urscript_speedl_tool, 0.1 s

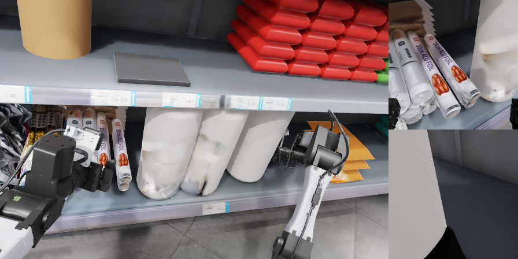R 418 673 872, -92 17 36, 38 14 91, 0. L -122 513 495, 22 35 91, 97 0 -23, 93. Camera 761, 14 60 79, 97 -23 0

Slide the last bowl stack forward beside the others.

speedl(in_tool([-0.042, -0.058, 0.025, 0.05, -0.02, 0.10]), a=5) # right
rq_move(255) # right
speedl(in_tool([0.000, 0.000, 0.000, 0.00, 0.00, 0.00]), a=5) # left
rq_move(1) # left
